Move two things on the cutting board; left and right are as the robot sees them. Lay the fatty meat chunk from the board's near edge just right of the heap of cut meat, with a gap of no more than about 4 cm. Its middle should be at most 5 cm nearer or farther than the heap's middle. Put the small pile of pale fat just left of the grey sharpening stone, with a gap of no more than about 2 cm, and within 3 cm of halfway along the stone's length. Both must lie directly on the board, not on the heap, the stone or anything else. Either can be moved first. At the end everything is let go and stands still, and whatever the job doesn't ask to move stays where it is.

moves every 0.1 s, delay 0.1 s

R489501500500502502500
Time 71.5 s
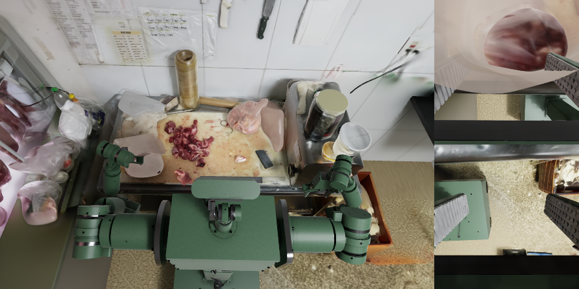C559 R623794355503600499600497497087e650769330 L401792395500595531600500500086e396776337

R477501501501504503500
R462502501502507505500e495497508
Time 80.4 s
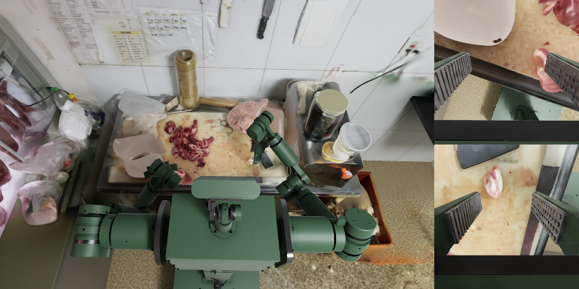C559 R554796407499600501510501401062e594751358 L441798385486593535594501535086e427781329

L551518495502488500500
L545517496501490501500
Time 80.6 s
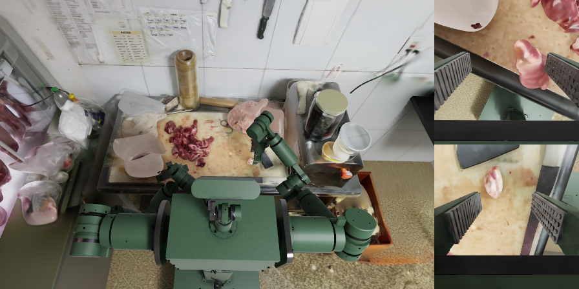C559 R554796407499600501510501401062e594751358 L453802384482592535590500544086e436781323

L534512497501493501500
L522508498501495500500
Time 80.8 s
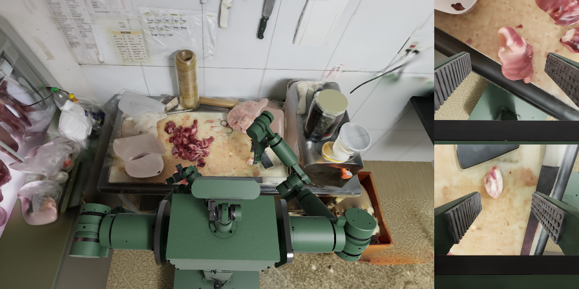C559 R554796407499600501510501401062e594751358 L462805383479591535586500550086e442780319

L511504499
L503501499
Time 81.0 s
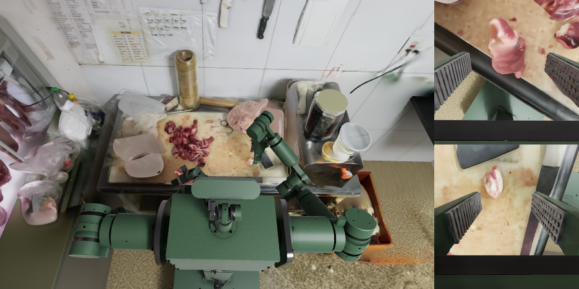C559 R554796407499600501510501401062e594751358 L466806383478591535585500553086e445779318

hold
hold
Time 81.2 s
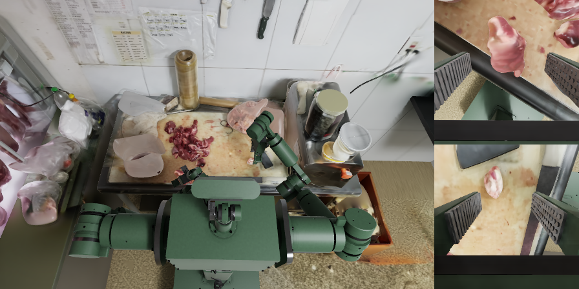C559 R554796407499600501510501401062e594751358 L466806383478591535585500553086e445779318

hold
L497511503499498500500
L494523507499497500500
L492526508
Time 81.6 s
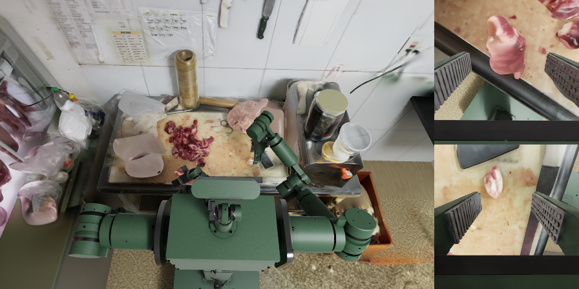C559 R554796407499600501510501401062e594751358 L466810384478591534584500555086e444780317

L492526508
L494521507
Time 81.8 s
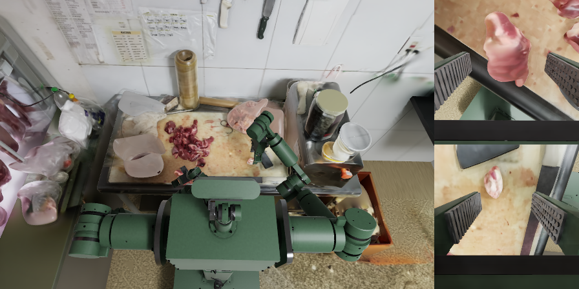C559 R554796407499600501510501401062e594751358 L464815386478591534583500555086e441781316

L495517505
L497509502500500500466e500502493
